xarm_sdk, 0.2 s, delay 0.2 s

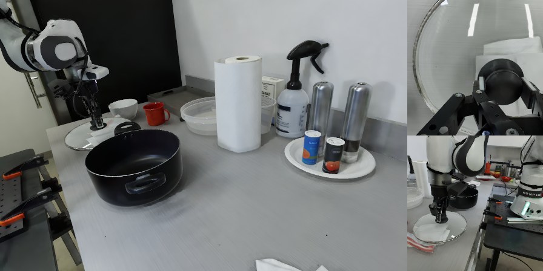R 403 222 88, 4 5 -100, -1 100 5, 46. Camera 262 -668 396, 50 74 -44, 80 -59 -9
arm.set_servo_cartesian([402.8, 222.0, 88.3, 177.1, 2.1, -179.5])
arm.set_gripper_position(443)

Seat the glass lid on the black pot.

arm.set_servo_cartesian([404.2, 222.6, 95.9, 177.0, 2.8, -179.5])
arm.set_gripper_position(50)
